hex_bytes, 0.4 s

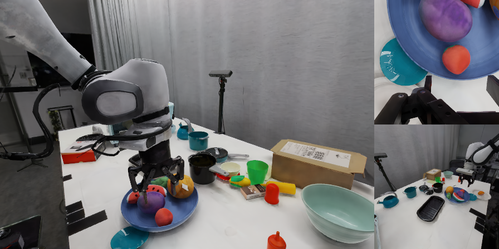R -90 326 417, -1 100 0, 92 1 38, 71. Camera 440, -2 29 96, 100 5 0

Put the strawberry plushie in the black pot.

840862A888008008002F5
